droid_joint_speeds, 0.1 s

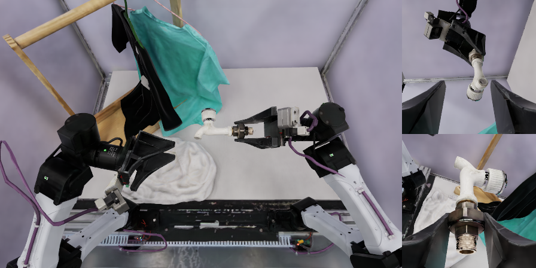R joints 24 50 59 2 -66 -14, 152 -67 426, -3 100 7, 92 0 40, 40. L joints -26 44 80 -53 72 103, 70 104 469, -16 -98 -10, -6 11 -99, 56. Camera -164 7 970, 49 4 -87, 1 -100 -4

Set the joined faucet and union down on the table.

[-0.39, 0.44, -0.37, 0.59, -0.12, -0.07, 0.68, 0.00, 0.01, 0.02, -0.03, 0.01, 0.02, 0.35]
